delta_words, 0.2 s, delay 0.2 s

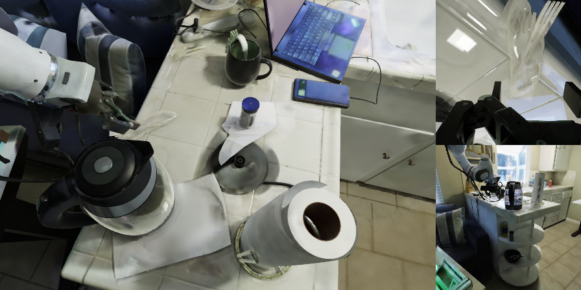R -211 487 331, 41 88 24, -51 0 86, 71. Camera 876, 1 89 45, 100 -1 0

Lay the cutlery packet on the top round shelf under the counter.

R left 6 down 11 tipright 1 open 1
